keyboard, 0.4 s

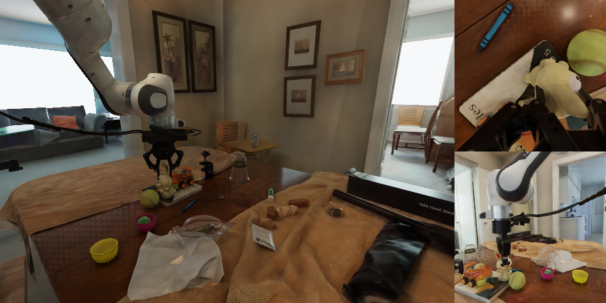R -227 287 759, -3 100 -1, -96 -3 -27, 38. Camera 385, 0 25 97, 100 0 0

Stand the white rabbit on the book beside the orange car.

> x38
